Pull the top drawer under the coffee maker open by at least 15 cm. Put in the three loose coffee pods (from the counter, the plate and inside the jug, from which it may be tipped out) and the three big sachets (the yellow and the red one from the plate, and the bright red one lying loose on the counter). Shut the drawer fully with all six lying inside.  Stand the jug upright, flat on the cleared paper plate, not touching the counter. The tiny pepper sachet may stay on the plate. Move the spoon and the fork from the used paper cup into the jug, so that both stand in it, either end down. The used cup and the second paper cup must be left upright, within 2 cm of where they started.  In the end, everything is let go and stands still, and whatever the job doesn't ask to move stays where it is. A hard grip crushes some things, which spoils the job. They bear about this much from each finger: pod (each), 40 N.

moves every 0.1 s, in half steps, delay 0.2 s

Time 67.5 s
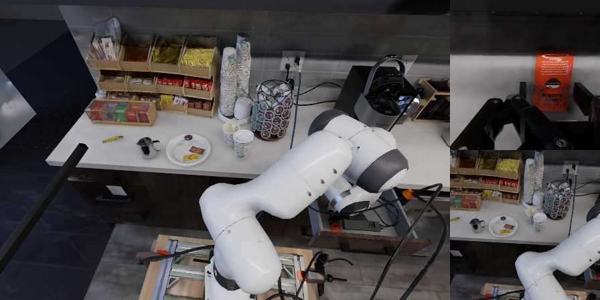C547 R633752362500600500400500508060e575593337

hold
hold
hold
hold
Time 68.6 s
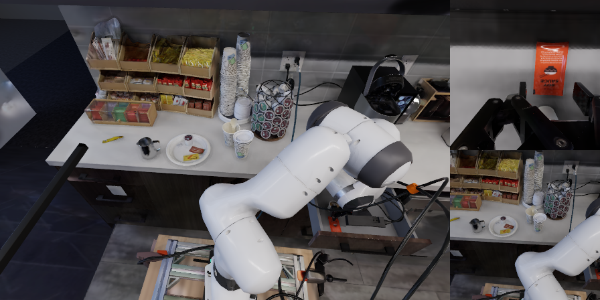C547 R633741364502600501400501507060e570584336

R367384535
R371408528495502503500
R384426523
R399438515
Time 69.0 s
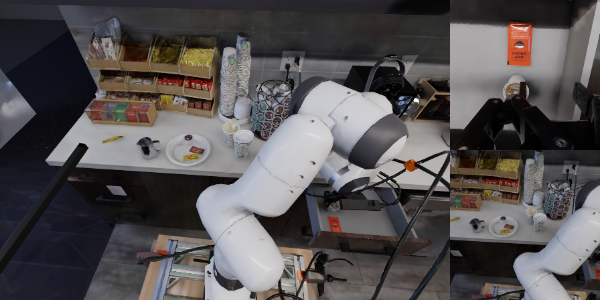C547 R619723371500600502400500504060e557569335

R430454507
R434458508496502501500
R431458511
R422454517
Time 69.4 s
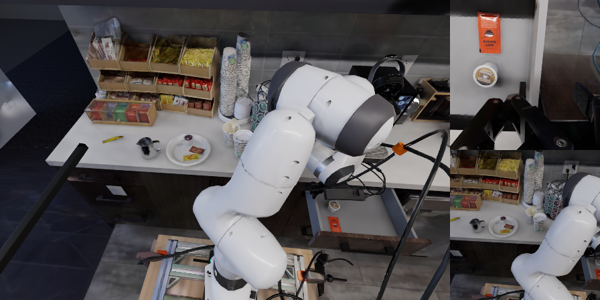C547 R606715375500600502400500504060e547561333

R436460516
R432458517
R430458517494500500500
R422456519
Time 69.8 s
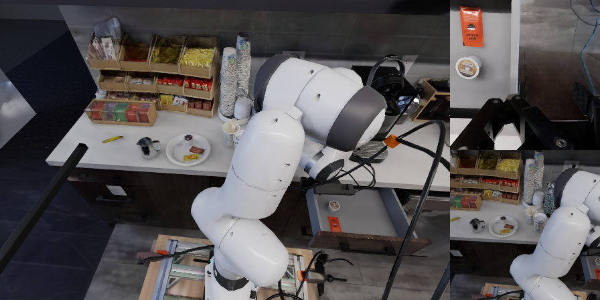C547 R594710379500600502400499504060e539556331

R438462515
R434462516496500499505
R430460517496500499505
R421458522
